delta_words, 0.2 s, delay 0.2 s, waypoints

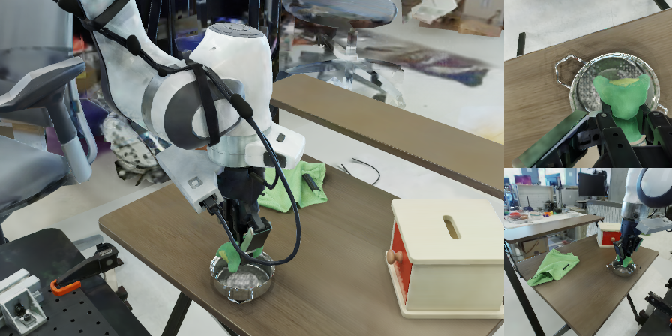R -17 588 750, 0 100 0, -48 0 88, 27. Camera 649, 0 51 86, 100 0 0

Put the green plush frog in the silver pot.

R right 3 down 17 tipaway 0 close 27
